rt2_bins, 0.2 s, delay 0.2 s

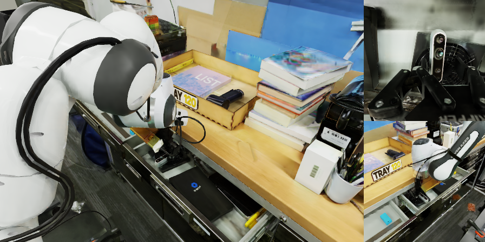R 499 246 -116, 2 0 -100, 0 100 0, 48. Camera 85 -325 573, 53 60 -60, 75 -66 0

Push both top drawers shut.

0 127 128 138 128 128 128 109
